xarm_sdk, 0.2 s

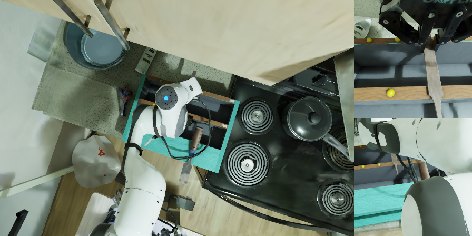R 758 23 146, 25 -15 -96, 4 -99 16, 22. Camera 597 6 1172, 4 2 -100, 35 -94 0
arm.set_servo_cartesian([758.4, 23.0, 145.7, 170.5, -14.1, 4.6])
arm.set_gripper_position(211)

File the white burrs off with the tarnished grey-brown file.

arm.set_servo_cartesian([711.9, 21.6, 137.1, 171.6, -12.5, 4.8])
arm.set_gripper_position(0)
